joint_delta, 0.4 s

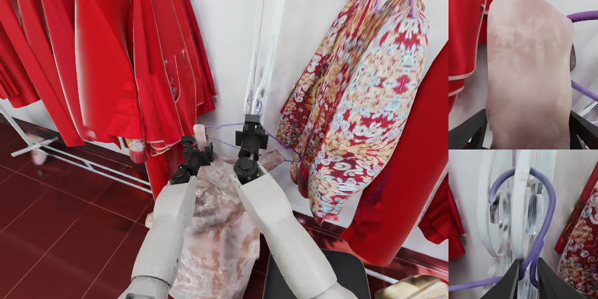R joints -20 -2 28 85 -5 -9 -39, 760 -53 1007, 97 -20 11, -21 -98 5, 17. L joints 20 3 -7 -66 23 5 9, 813 133 837, 96 -27 -12, -22 -92 33, 67. Torso joints -310. Base. Camera 158 60 1476, 71 -1 -71, 0 -100 2

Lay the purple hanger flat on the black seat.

R502498499502509495489483 L501513523502506491448490 B500500502
